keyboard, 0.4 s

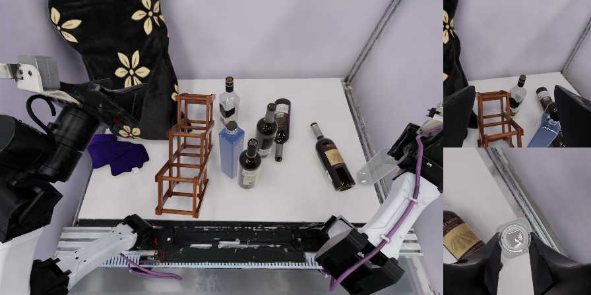R 515 611 337, 45 52 72, 85 -2 -52, 30. L -196 316 318, 34 -17 92, 90 -21 -38, 84. Camera 853, -3 87 49, 100 3 0

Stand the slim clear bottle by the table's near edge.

R> x30
